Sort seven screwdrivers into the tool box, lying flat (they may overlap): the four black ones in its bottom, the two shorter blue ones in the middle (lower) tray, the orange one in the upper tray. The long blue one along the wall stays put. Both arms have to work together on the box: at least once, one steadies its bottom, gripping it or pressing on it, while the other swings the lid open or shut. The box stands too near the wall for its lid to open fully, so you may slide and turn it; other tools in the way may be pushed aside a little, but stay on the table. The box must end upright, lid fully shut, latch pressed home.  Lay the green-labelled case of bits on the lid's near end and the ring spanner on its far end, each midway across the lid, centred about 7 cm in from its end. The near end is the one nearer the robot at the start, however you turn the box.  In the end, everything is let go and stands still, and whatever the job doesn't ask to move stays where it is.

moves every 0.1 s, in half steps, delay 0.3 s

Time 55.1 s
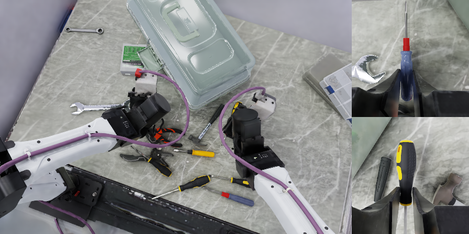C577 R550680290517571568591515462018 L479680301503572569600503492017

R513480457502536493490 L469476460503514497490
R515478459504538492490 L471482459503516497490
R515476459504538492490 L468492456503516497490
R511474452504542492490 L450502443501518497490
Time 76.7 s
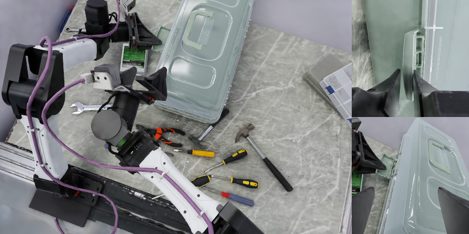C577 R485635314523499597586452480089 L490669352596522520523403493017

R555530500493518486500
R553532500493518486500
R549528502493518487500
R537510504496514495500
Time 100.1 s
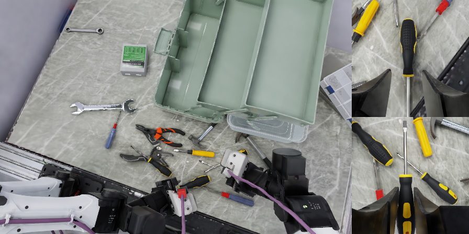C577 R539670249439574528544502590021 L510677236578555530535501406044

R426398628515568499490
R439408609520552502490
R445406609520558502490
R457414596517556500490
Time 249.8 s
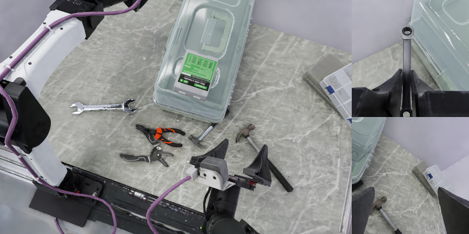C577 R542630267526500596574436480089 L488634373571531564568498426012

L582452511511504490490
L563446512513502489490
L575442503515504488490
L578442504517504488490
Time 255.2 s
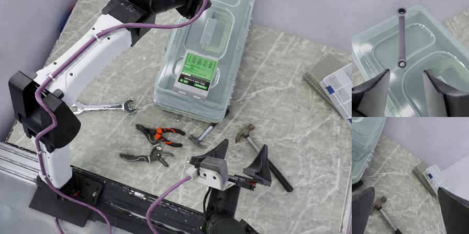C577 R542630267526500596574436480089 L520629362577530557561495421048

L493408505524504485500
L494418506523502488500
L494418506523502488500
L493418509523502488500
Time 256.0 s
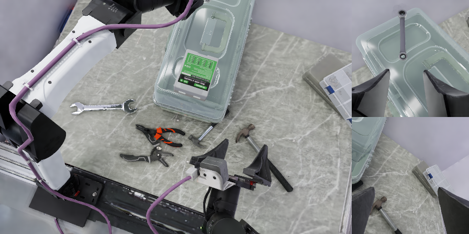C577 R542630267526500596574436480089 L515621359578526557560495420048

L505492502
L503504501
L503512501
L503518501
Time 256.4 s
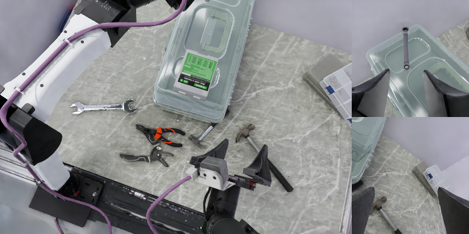C577 R542630267526500596574436480089 L515613359579518559560499420048

L503518501
L503516501
L503516501
L503516501
L501516502
L503516501
L503516501
L501516502
L501514502
L501512502
L501510502
L500506500
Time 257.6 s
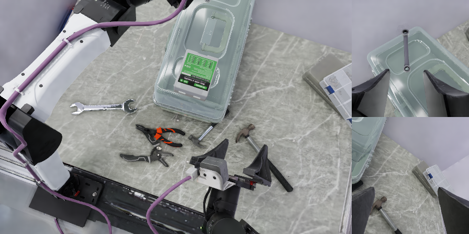C577 R542630267526500596574436480089 L515612359579517559560500420048

hold
hold
hold
hold
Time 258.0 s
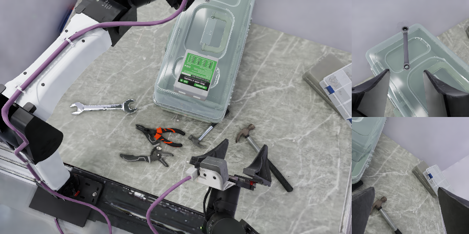C577 R542630267526500596574436480089 L515613359579519558560499420048

hold
hold
hold
hold
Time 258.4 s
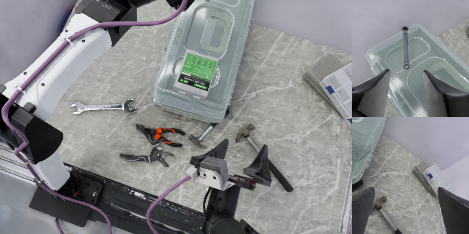C577 R542630267526500596574436480089 L515613359579519558560499420048

hold
hold
hold
hold
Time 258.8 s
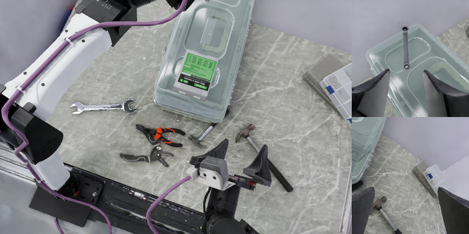C577 R542630267526500596574436480089 L515613359579519558560499420048

hold
hold
hold
hold
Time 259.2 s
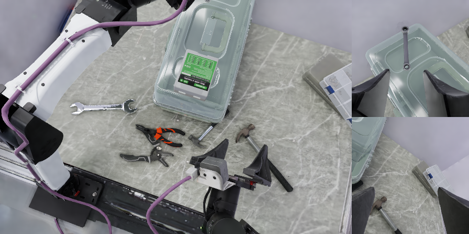C577 R542630267526500596574436480089 L515613359579519558560499420048

done
